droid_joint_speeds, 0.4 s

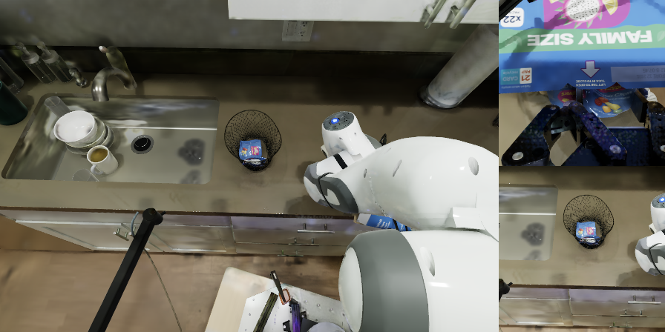R joints 64 8 -53 -143 -27 138 -53, 441 5 27, -3 -44 -90, -100 6 1, 57. Camera 41 236 813, 45 14 -88, 29 -96 0

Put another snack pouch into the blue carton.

[-0.01, 0.00, 0.01, -0.01, -0.01, 0.01, 0.01, 0.21]
